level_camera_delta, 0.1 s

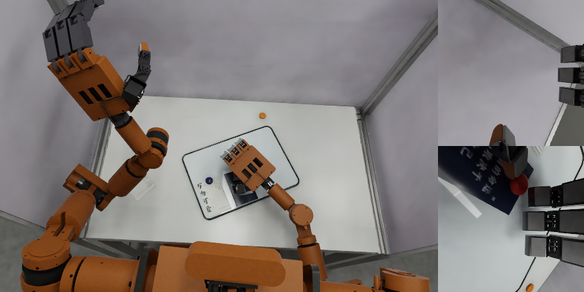R 94 1180 436, 7 99 8, -13 9 -99, 28, tips -133 -55 129, -132 -92 124, -104 -116 123, -83 -142 112. L -212 576 544, 33 37 87, -89 -18 41, 100, tips -132 47 138, -192 158 118, -169 189 118, -140 213 106. Camera 1214, 2 91 42, 100 -2 0

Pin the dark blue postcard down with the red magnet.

R500503501500499500499t500500500i500500500m499499500r499499500 L500500500500500500499t500500500i500500500m500500500r501500500
